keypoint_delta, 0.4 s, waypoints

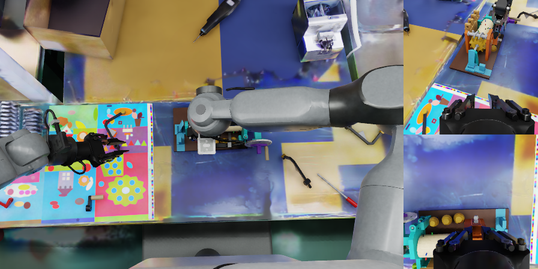R 3 1018 265, -3 100 8, -100 -3 -5, 18. L -224 983 231, 62 74 25, 37 1 -93, 27. Camera 1135, 0 96 26, 100 0 0

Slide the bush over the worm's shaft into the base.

R503499504478499504513500506 L500500500502500496498500504
